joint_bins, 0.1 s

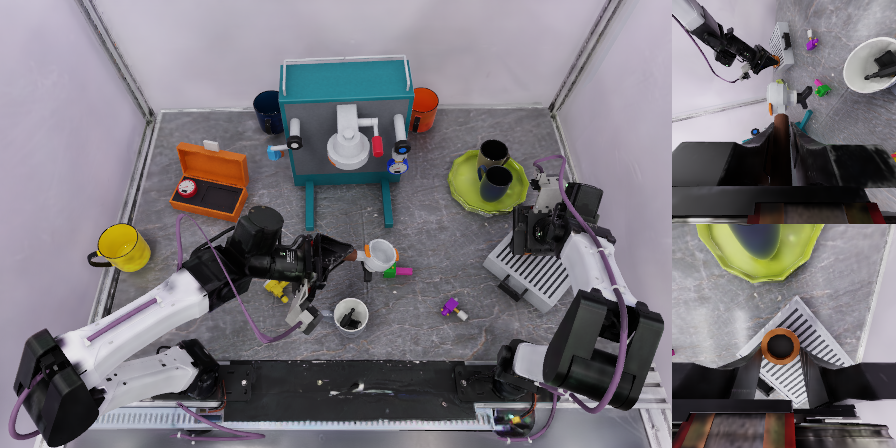R joints -21 74 42 -26 -12 -18, 282 -380 75, 57 2 -82, 3 -100 -1, 58. L joints -44 59 41 -14 38 105, 187 17 217, 5 -91 -42, -13 41 -90, 22. Camera -162 11 952, 49 3 -87, 1 -100 -2

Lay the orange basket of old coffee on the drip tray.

128 127 127 131 128 128 53 128 128 128 128 128 128 0
